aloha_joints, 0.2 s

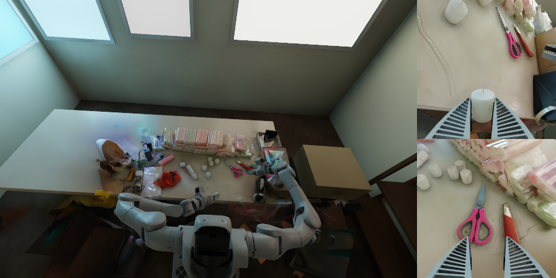R joints -22 -66 -33 -91 32 -37 50, 590 -287 97, 38 49 -78, 79 -62 0, 56. L joints -3 61 112 -141 -110 -29 39, 370 -40 61, 49 -53 -69, 10 -75 65, 35. Camera -114 29 1327, 63 1 -78, 6 -100 3
[-0.053, 1.064, 1.960, -2.469, -1.929, -0.506, 0.682, 0.29, -0.381, -1.157, -0.573, -1.580, 0.563, -0.637, 0.873, 0.47]

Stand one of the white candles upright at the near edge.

[0.012, 1.003, 1.996, -2.423, -1.688, -0.533, 0.744, 0.24, -0.381, -1.157, -0.573, -1.580, 0.563, -0.637, 0.873, 0.48]
